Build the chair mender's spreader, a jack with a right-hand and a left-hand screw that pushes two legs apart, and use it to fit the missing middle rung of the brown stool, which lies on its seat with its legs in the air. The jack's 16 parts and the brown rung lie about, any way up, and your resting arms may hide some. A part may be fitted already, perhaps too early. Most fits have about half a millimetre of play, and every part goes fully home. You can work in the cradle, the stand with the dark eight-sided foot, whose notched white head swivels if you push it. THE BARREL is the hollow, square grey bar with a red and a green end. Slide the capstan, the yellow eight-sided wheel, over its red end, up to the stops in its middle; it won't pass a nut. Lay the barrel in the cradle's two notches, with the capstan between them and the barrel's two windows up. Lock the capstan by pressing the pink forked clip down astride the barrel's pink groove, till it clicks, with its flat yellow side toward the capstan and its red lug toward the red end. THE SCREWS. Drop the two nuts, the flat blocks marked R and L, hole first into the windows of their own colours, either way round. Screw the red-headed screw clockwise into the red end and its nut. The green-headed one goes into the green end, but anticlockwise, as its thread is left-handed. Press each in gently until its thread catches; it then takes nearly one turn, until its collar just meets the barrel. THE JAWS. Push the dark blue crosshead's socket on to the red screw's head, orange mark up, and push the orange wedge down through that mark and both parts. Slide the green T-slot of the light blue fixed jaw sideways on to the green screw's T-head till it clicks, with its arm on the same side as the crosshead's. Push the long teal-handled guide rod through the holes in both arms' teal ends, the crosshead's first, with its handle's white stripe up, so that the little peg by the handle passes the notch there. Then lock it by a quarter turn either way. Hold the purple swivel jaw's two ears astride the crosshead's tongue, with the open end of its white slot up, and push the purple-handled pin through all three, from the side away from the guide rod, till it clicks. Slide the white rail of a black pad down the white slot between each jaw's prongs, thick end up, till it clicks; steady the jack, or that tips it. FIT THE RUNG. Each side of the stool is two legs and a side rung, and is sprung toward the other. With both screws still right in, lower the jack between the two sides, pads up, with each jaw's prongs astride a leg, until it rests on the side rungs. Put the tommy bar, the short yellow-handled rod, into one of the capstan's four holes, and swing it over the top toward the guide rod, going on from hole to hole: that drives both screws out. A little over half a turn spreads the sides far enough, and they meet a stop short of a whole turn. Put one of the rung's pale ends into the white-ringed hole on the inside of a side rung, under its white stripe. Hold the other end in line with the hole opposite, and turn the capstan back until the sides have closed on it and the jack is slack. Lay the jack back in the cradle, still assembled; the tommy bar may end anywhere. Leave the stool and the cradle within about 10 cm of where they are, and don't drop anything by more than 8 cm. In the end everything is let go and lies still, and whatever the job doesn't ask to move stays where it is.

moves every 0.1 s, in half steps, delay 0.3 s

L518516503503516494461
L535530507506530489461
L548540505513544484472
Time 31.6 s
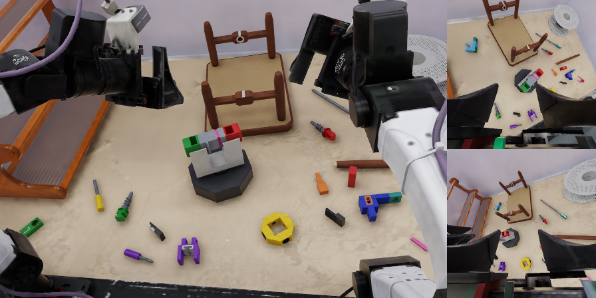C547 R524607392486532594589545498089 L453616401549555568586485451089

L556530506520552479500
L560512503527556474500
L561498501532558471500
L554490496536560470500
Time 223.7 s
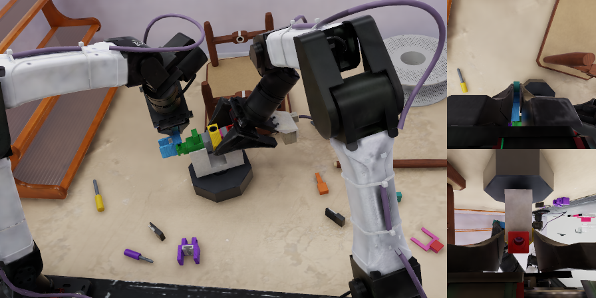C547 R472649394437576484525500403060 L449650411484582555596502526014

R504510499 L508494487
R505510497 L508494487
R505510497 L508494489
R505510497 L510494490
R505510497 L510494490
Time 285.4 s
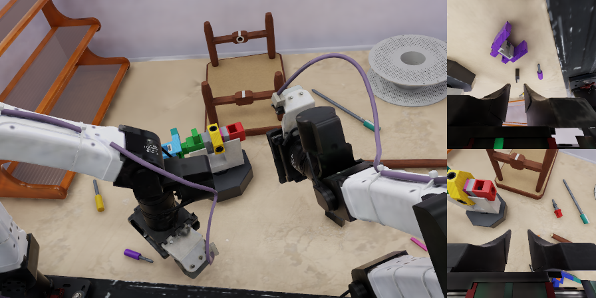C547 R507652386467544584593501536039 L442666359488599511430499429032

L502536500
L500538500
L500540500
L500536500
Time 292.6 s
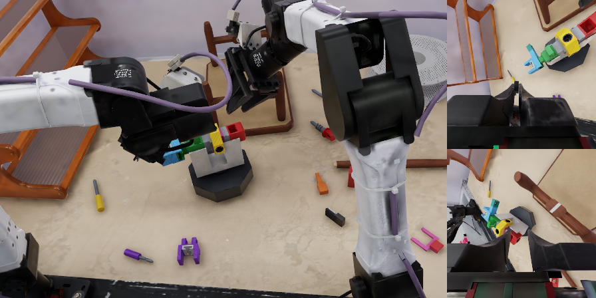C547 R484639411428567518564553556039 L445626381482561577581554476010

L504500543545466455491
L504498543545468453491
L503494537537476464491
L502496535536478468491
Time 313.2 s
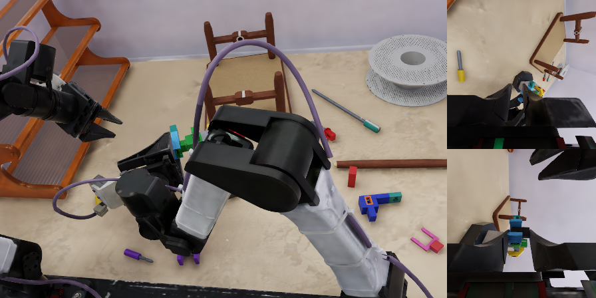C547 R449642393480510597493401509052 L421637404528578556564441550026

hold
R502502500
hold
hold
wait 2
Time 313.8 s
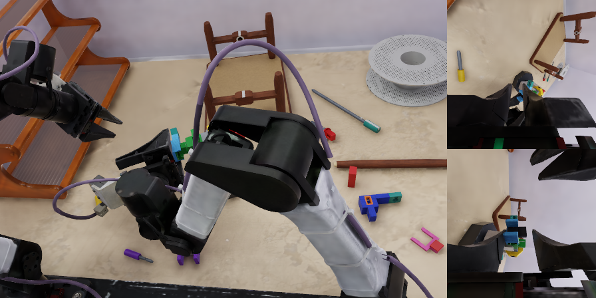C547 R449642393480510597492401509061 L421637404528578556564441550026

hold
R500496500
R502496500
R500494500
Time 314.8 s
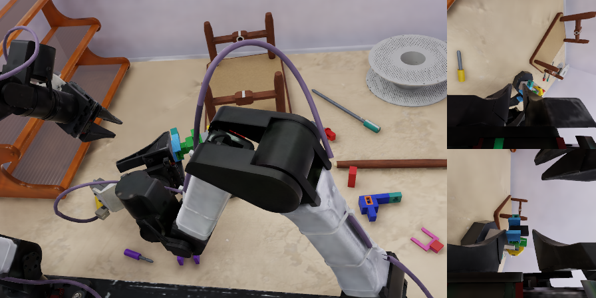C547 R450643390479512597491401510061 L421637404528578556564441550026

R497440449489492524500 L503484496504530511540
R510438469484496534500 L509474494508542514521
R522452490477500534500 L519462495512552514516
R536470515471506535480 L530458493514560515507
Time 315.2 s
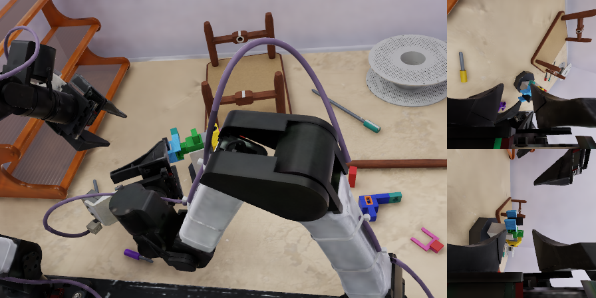C547 R449637381474511596497401511061 L421637403528579555567443548066

R542476528468510539480 L534460490513564517500
R553482544468516541485 L539464487513566519500
R558484547468520541500 L544464484513566519500
R563490546468520541500 L548466480513568519500
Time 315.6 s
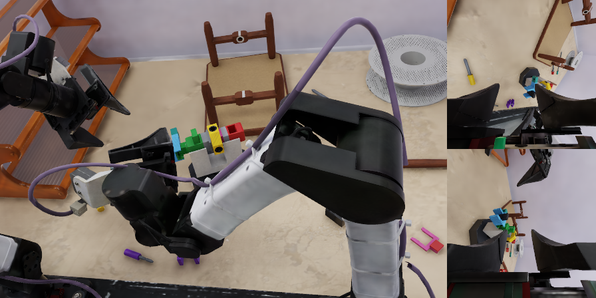C547 R452626379472514595517403519049 L421635403532580551579447532085

R565492544468522541500 L550466481511566518500
R570496541468524541500 L552468481511566518500
R572498538468526541500 L552470481511566518500
R576502530470528541500 L553472479511566518500
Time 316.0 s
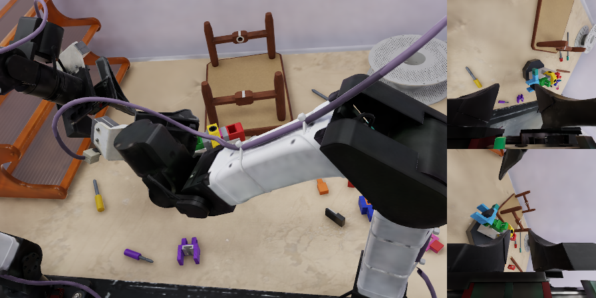C547 R463621387479521595540413528041 L426632402538581545589455507085

R578504527472530542500 L555474480511564518500
R581506523472532540500 L557474480511564516500
R582504519474532540500 L557476480511564516500
R583506515474534540500 L557478480511562518500
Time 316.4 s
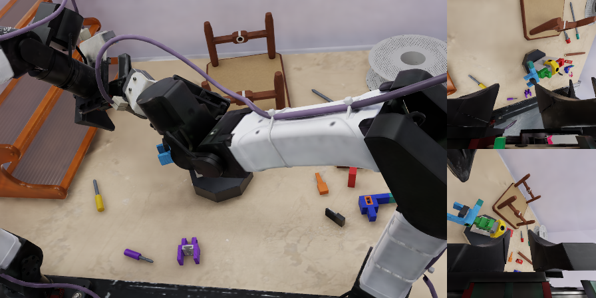C547 R475619393488530595562428531041 L433630401541583537591464480085

R582506509476534540500 L559480480511562518500
R580506505478536541500 L559482480511562518500
R579508502479536539500 L556486482511562518500
R578510498481538539500 L556490484512560521500
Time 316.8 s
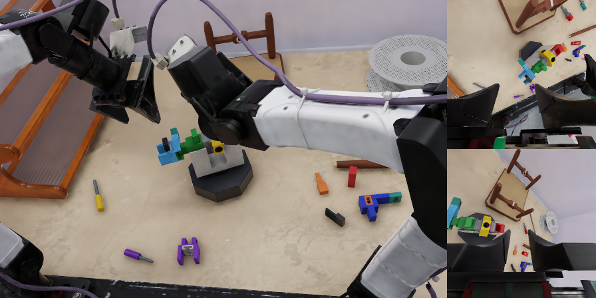C547 R490619397499539592580445525041 L442628399543586528584473453085

R576510494481538537500 L556494482512560521500
R575510489483538538500 L556500482512560521500
R574508487483540538500 L556504482512560521500
R572508485485542538500 L555512486512560521500
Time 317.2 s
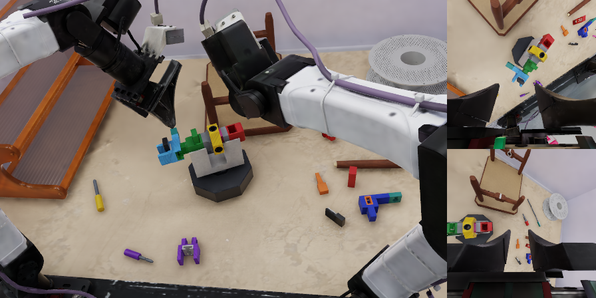C547 R504620398509548587592463511041 L451628397542589519570482431085

R570510482485542536500 L557518486511560520500
R563512479486540534500 L549540489511556518500
R557512478488536532500 L542556491509552516500
R542508481491530527500 L529556495508542514500
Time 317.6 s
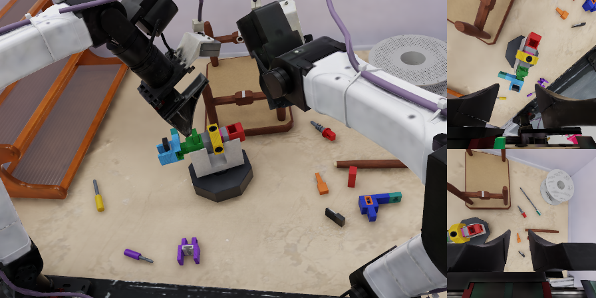C547 R517621396518556581598480492041 L460631395537592513550492413085

R542508479491532527500 L523538498507530507500
R547510478491536527500 L514520499506520503500
R558510474490542531500 L511506498504512499500
R560512470490544531500 L511498496502510498500
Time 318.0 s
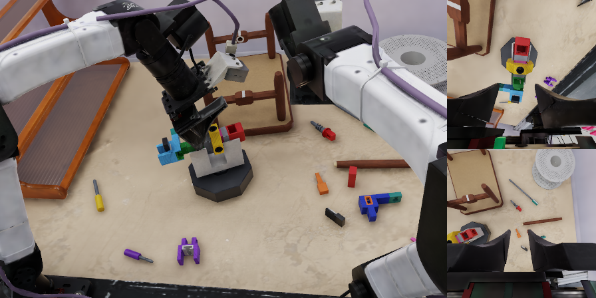C547 R527622393524563573596494474041 L466639395531595508530498405085

R557512468492546531500 L511498494502508498500
R551512467492546531500 L509498494502508498500
R547514466492546531500 L509498494500506498500
R547516466492546531500 L507498497
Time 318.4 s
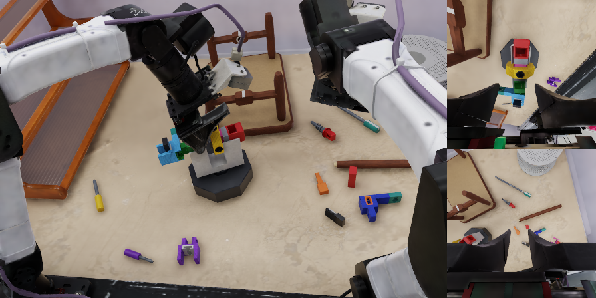C547 R536624389530570565588505453041 L466641395530595508526499403085

R545518466492546531500 L502498498
R541518463492546531500
R539520463493546529500
R537522462493548529500
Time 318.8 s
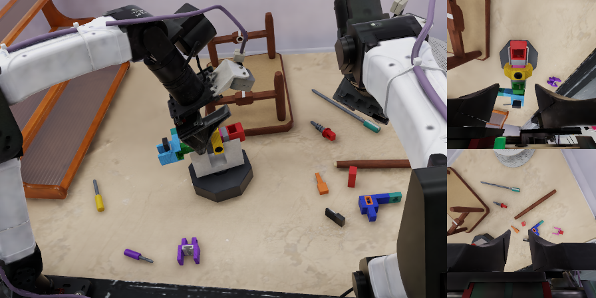C547 R545627383535576555572515433041 L467641394531595507523500403085

R536524460493548529500
R534528457493548529500
R532532457493548529500
R529538454491548529500
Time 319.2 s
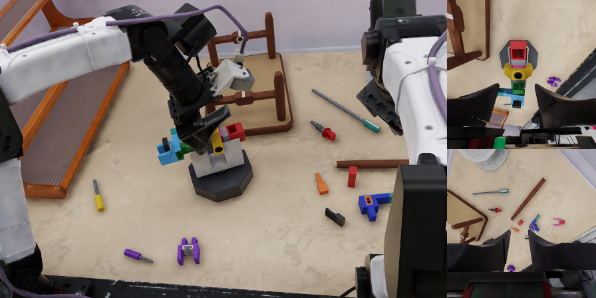C547 R553629378536582544550523417041 L467641395531595507523500403085

R527544452488548530500
R525548450488548530500
R524552449488548530500
R521554451488548530500
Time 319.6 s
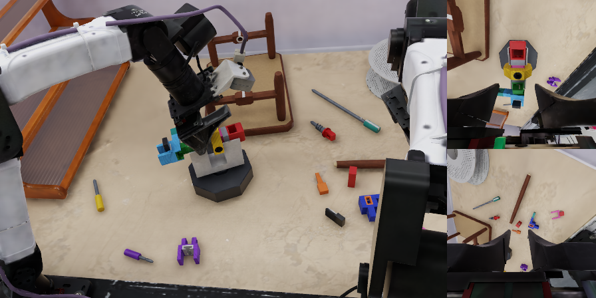C547 R559631373536586535524528407041 L467641394531595507523500403085

R519554451488548530500
R519554453488550530500
R515560450488550530500
R513566450488550532500
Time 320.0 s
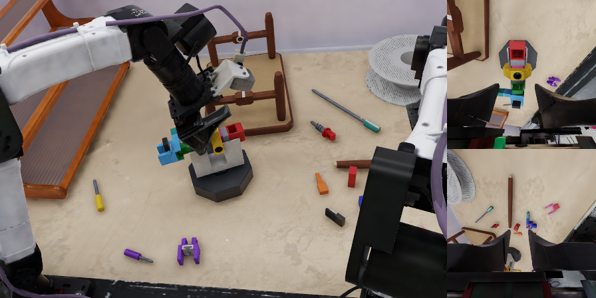C547 R565636366533591525496528404041 L467641394531595507523499403085

R510570447488548534500
R510572447488548534500
R505574448488548534500
R502578447488548532500
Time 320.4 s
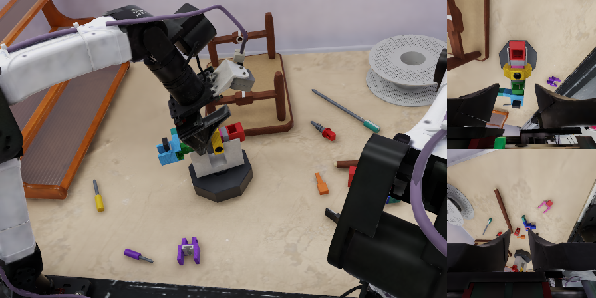C547 R569642359527595516468525409041 L467641394531595507523499403085

R499578451490546531500
R496574455493542529500
R495564462493534525500
R493554470494526521500
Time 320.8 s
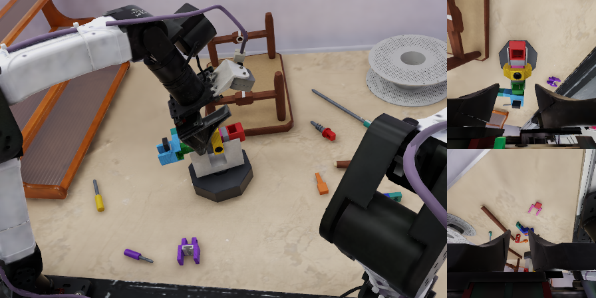C547 R571651351517598507442515420041 L467641394531595507523499403085

R490548476495520517500
R488544477495516517500
R486540479495512515500
R485534481495510515500
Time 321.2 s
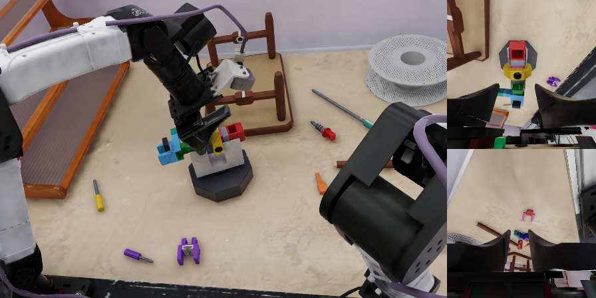C547 R572659345509600503428508432041 L467640394531595507523499403085

R485532481495510515500
R485532481495510515500
R483532481493508517500
R481530480493506515500
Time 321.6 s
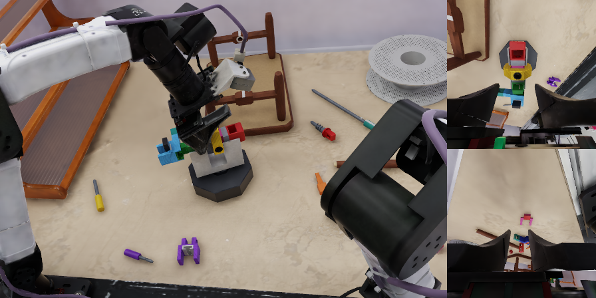C547 R572663343506600502423506437041 L467640394531595507523499403085

R482524485494504513500
R484520487496502513500
R484516489496502511500
R484516489496500511500
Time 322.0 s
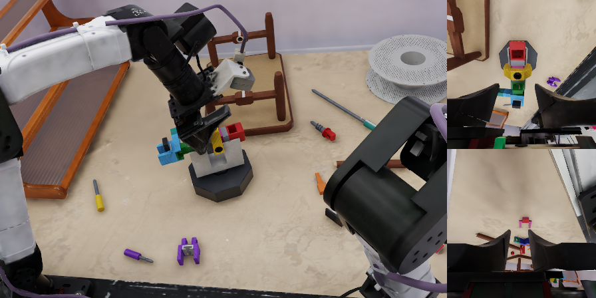C547 R572665342504600502420504440041 L467640394531595507523499403085

R484516489494500511500
R484516489494500513500
R485514491494500511500
R489510494497500508500
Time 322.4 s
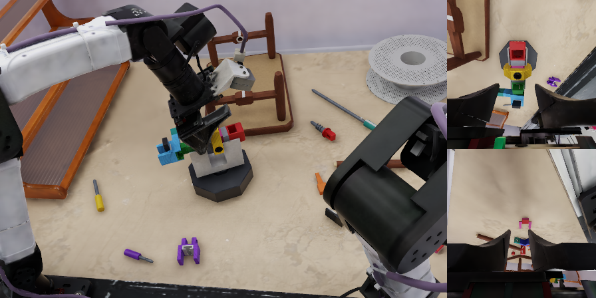C547 R572666342504600502419504441041 L467640394531595507523499403085

R491502496
R494500497
R496498497
R498498498
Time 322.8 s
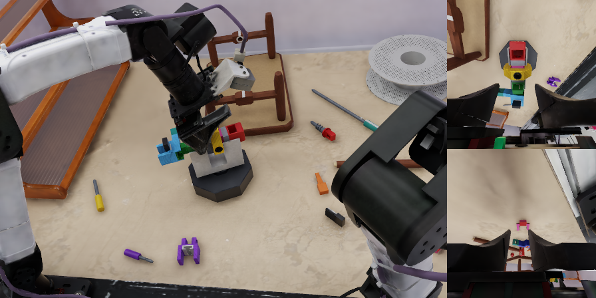C547 R570668341500600500419500441041 L467640394531595507523499403085

L508512501
L516526503502500500500
L516526503
L524530504
L528530505
L527532507
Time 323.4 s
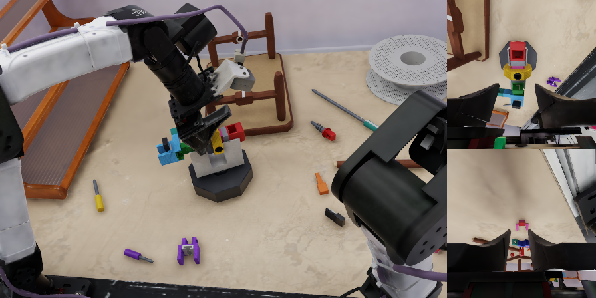C547 R570668341499600500419499441041 L468641394531595507523499403085

L523524508
L523516510
L524508513507498497500
L526508513507498495500
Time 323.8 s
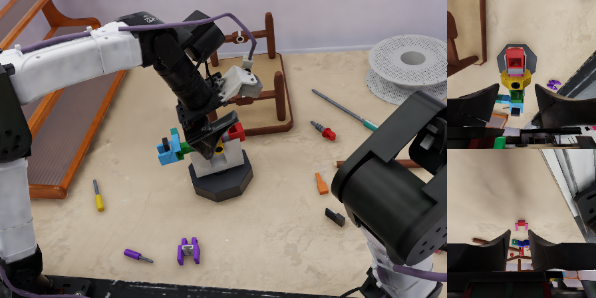C547 R570668341499600500419499442041 L470645394530595505522499402085

L528510511505498497500
L526514511
L523510510
L515508507
